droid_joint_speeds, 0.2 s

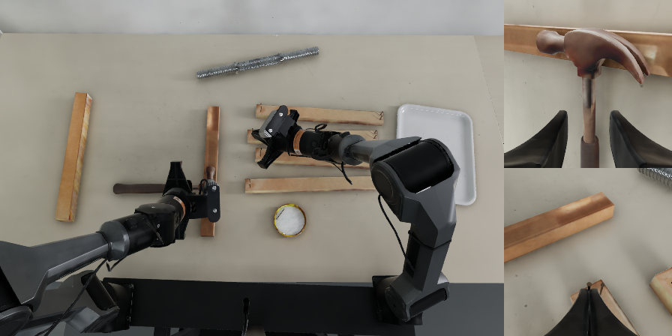R joints 25 120 -54 -55 -37 29, 384 -18 48, 42 70 -57, 85 -52 -1, 0. L joints -52 81 -27 53 28 -6, 227 152 76, 49 -2 -87, -87 0 -49, 32. Camera 1 4 851, 34 -1 -94, -2 -100 0

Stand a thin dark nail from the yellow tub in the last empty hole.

[-0.01, 0.00, 0.01, -0.01, -0.01, 0.00, 1.00, 0.00, 0.00, 0.00, 0.00, 0.00, 0.00, 0.70]
